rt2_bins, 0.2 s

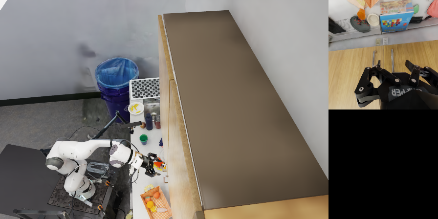R 645 57 591, 82 8 -57, -10 100 -1, 87. Camera 791 -570 1994, -12 62 -78, 98 19 0

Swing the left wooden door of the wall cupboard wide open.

0 130 128 127 128 128 128 1
